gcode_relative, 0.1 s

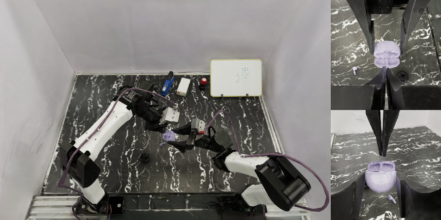R 239 -4 200, 25 96 12, 97 -26 3, 50. L 251 31 226, -18 -68 -71, -97 25 1, 0. Camera -123 31 975, 53 -1 -84, -1 -100 0

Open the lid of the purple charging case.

T1 G91 G1 X0.2 Y-0.2 Z0.4 A0.0 B0.0 C0.0 S38.3
T2 G91 G1 X-0.1 Y0.1 Z-0.3
